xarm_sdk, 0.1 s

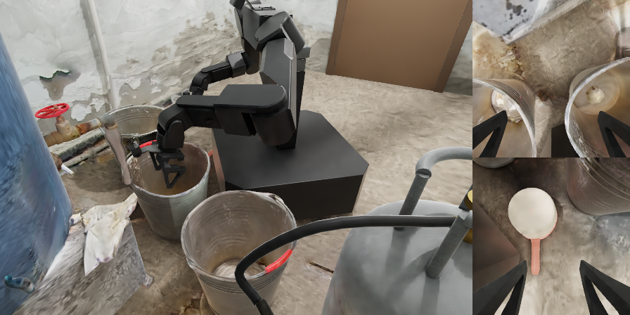R 390 -304 270, 32 37 -87, 76 -65 0, 59. L 507 399 418, 25 11 -96, 35 -94 -1, 99. Base. Camera 423 1119 956, -15 -81 -56, -98 18 0
right.set_servo_cartesian([390.2, -303.8, 269.5, 179.8, -29.2, 49.3])
right.set_gripper_position(504)
left.set_servo_cartesian([507.3, 398.9, 417.7, -179.3, -15.9, 20.2])
left.set_gripper_position(840)
base.move(0.0, 0.0, 0.0)

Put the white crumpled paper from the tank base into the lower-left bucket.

right.set_servo_cartesian([390.1, -303.8, 269.4, 179.8, -29.2, 49.3])
right.set_gripper_position(510)
left.set_servo_cartesian([511.6, 414.9, 425.4, -179.0, -14.9, 23.5])
left.set_gripper_position(850)
